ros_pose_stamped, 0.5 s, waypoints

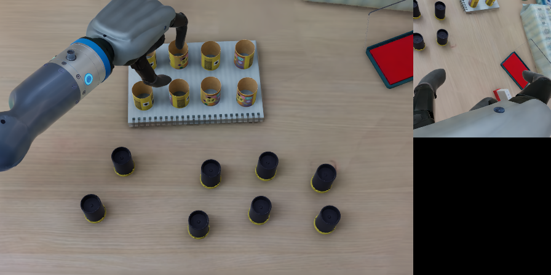R 306 -326 204, 48 47 -74, 87 -34 35, 96, tips 18 24 131, 16 154 144, 1 82 87, -17 76 79, -36 79 73. L 438 43 133, -8 -57 -81, 94 -32 13, 45, tips 12 46 144, 14 127 145, 21 79 98, 37 78 84, 54 84 80. Camera -8 2 879, 41 -1 -91, 0 -100 1
right_pose: {position: {x: 0.3055, y: -0.3262, z: 0.2036}, orientation: {x: -0.736, y: -0.574, z: -0.358, w: 0.040}}
right_gripper: {position: 0.0960}
right_thumb: {thumb_x: 0.0180, thumb_y: 0.0244, thumb_z: 0.1315}
right_index: {index_x: 0.0163, index_y: 0.1539, index_z: 0.1436}
right_middle: {middle_x: 0.0015, middle_y: 0.0821, middle_z: 0.0868}
right_ring: {ring_x: -0.0173, ring_y: 0.0756, ring_z: 0.0791}
right_little: {little_x: -0.0356, little_y: 0.0786, little_z: 0.0727}
left_pose: {position: {x: 0.4380, y: 0.0431, z: 0.1326}, orientation: {x: 0.786, y: 0.538, z: -0.206, w: 0.224}}
left_gripper: {position: 0.0448}
left_thumb: {thumb_x: 0.0121, thumb_y: 0.0458, thumb_z: 0.1437}
left_index: {index_x: 0.0138, index_y: 0.1267, index_z: 0.1445}
left_middle: {middle_x: 0.0213, middle_y: 0.0789, middle_z: 0.0978}
left_ring: {ring_x: 0.0371, ring_y: 0.0778, ring_z: 0.0839}
left_little: {little_x: 0.0538, little_y: 0.0838, little_z: 0.0805}

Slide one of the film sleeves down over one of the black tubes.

left_pose: {position: {x: 0.4418, y: 0.0363, z: 0.1020}, orientation: {x: 0.848, y: 0.494, z: -0.165, w: 0.096}}
left_gripper: {position: 0.0515}
left_index: {index_x: 0.0139, index_y: 0.1258, index_z: 0.1444}
